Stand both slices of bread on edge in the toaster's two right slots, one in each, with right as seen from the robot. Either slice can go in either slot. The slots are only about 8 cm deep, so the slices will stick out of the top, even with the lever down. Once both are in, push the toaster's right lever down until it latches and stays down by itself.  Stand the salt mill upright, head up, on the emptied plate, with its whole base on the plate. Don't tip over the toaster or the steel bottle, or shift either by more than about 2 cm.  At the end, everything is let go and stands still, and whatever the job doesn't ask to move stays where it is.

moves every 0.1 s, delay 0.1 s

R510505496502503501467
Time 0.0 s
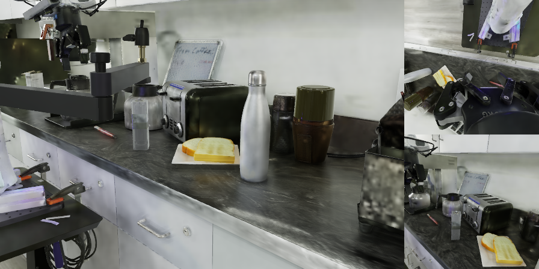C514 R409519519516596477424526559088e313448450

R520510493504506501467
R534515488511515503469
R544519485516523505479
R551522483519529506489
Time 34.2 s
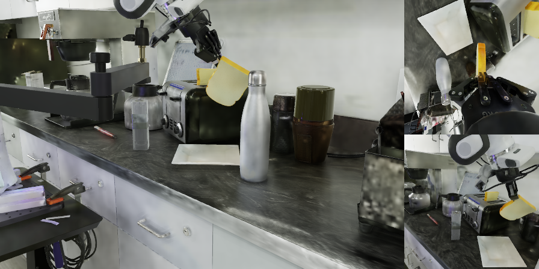C514 R516513505558580517525463589008e368430486

R483448559482480480493
R470456560484478480493
R461465559486476481493
R460483554487473482493
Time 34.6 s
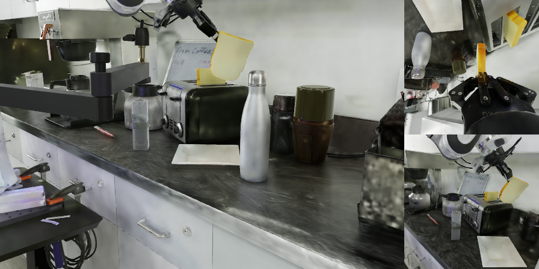C514 R514497526571568517496480598008e363429485

R463497551487471482493
R476513539488474484493
R488524529489478487493
R499527516492486492493
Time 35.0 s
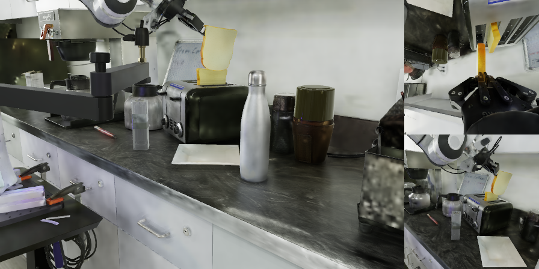C514 R505494543576557530467494594008e360428484

R507526508495493495493
R508518503497497497493
R506510500497498498493
R504505497
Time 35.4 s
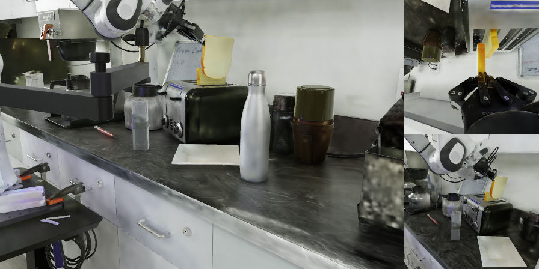C514 R505501547576555535459499591008e365429485

R504500496
R504499496
R503499497
R503499498
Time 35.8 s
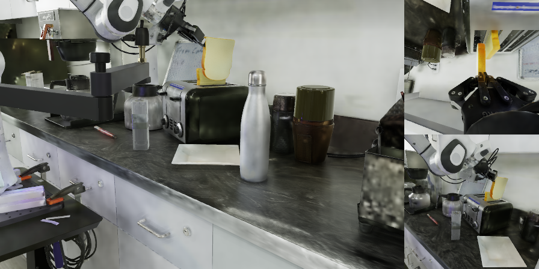C514 R506502547576555535459500591008e366429486

R502500498
R502500498
R501501499
hold
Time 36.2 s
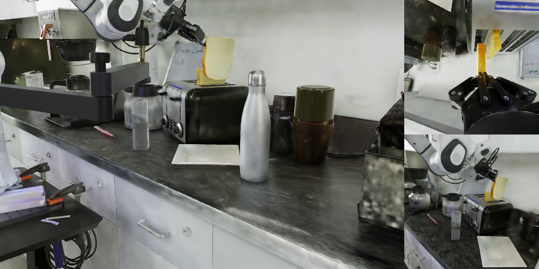C514 R506501546576555534458502591008e366429486

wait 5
R501505499
R501510499501501500493
R500518499
R500525498
R498534498
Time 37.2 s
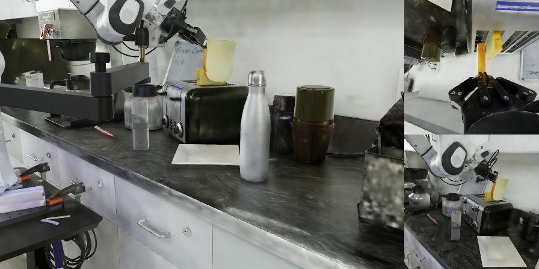C514 R507503547577554534458502591008e367429487

R497539498
R497542498
R497541498
R497536498
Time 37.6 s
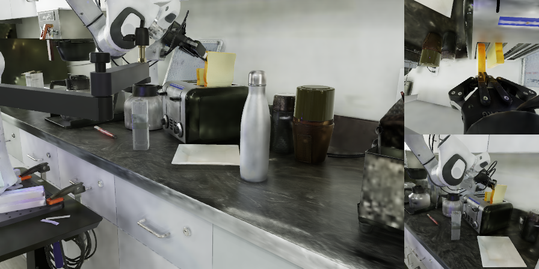C514 R507513547577554534458503591008e372431493

R497531498
R496523498
R496517499
R495510499
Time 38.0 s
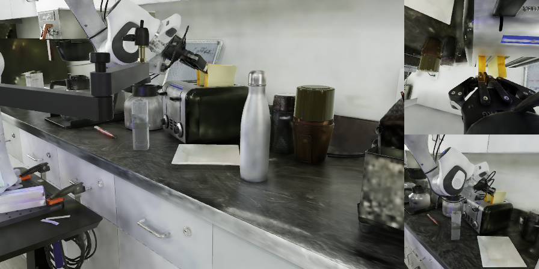C514 R508523547577554533458503591008e378433499

R495505499
R495502499502501502493
R495501499502501502493
R495501499502501502493
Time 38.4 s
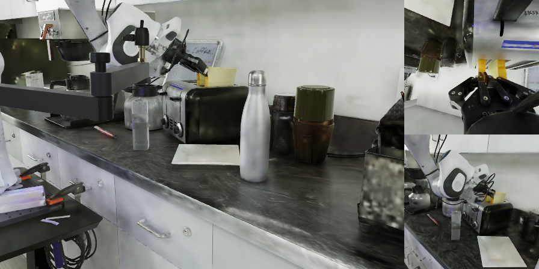C514 R508525547577554533458503591008e379434500

R495501499502501502493
R495501499
R495501499
R495500499
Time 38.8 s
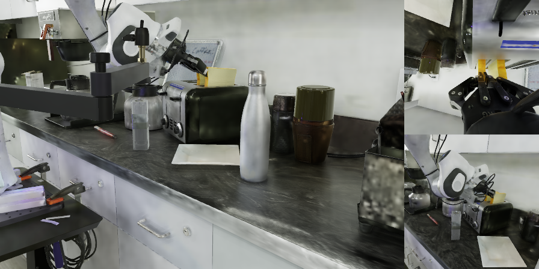C514 R507525546577554533459502591008e379434500

R496499500
R496498500
R497498501
R498499501
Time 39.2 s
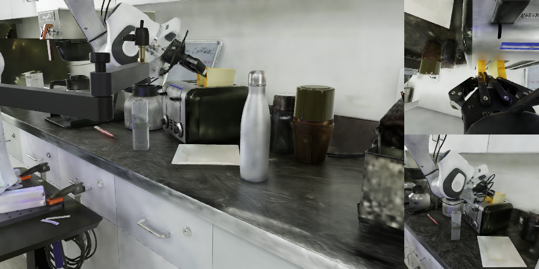C514 R507525546577554534459501591008e379434500

hold
hold
hold
hold
hold
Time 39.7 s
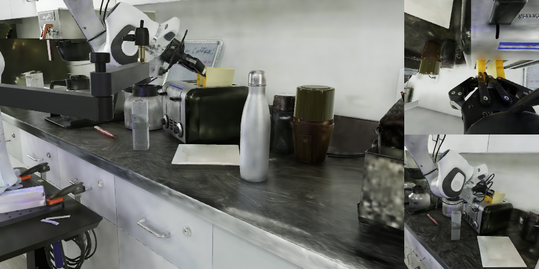C514 R506525546577555534459501591008e378434499

hold
hold
hold
R500499500500500500529
R500499500500500500529
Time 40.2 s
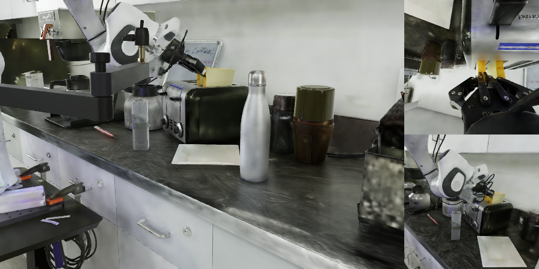C514 R506525546577555534459501591008e378434499

R497498498500500500527
R494498497500500500518
R484495493500500500509
R475493489
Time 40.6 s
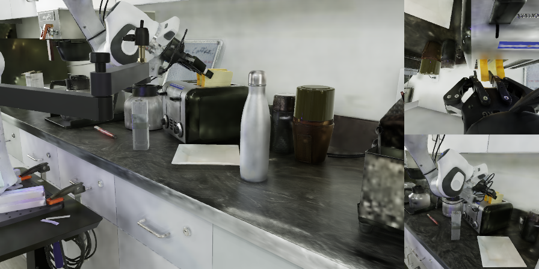C514 R506524546577555534459501591036e377433498

R465494484500500506500
R457496482501501512500
R446500477501503520500
R436503474501505525500
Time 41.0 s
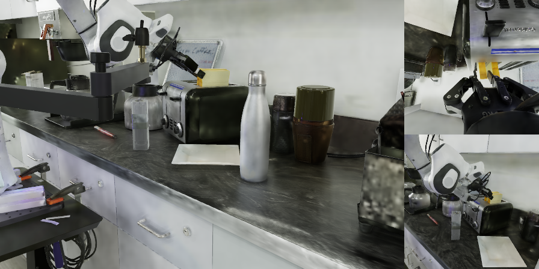C514 R498525542573561533461497592036e370430491

R426506474499508526500
R422507473497511524500
R422509472493515523500
R425511471491518522500e431508483
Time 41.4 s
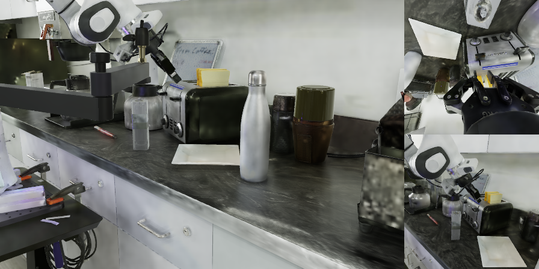C514 R481527537557578527469490594036e354428478

R437512475489517519500e449508490
R448513478489516517500
R465513483491513511500
R478513488494510507500
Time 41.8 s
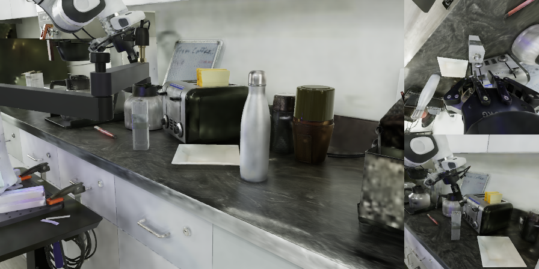C514 R459531530539591510485495599036e337430473

R491510492496506503500
R498507495498504501500
R502504497499503500500
R503502498
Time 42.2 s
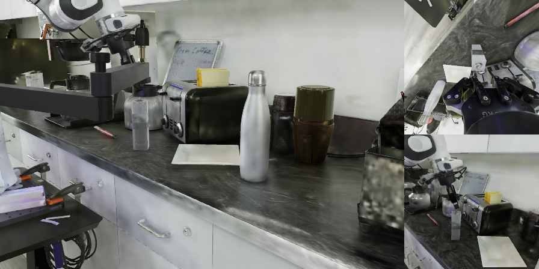C514 R453534528533594503492499600036e334431473

R503502498
R504501499
R503502499
R503502500
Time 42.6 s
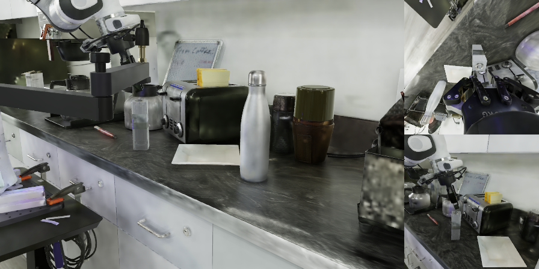C514 R453534527533594503493500600036e334431474

R503502501
R503502502
R502501502
R503500502
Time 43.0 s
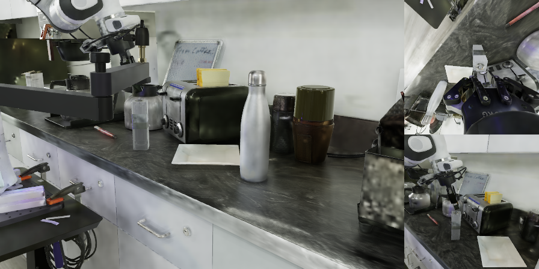C514 R453535527533594502494500600036e334431474

R503499502
R502499501
R502499501
hold
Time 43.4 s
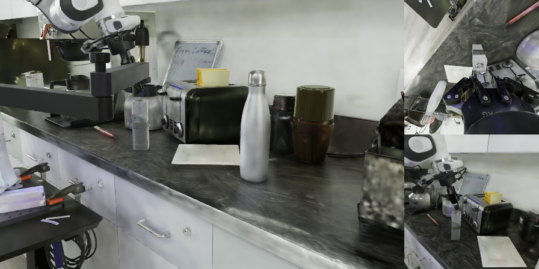C514 R453535527534594502494500600036e335431475

hold
hold
R501501500500500500534
R501503500500500500534
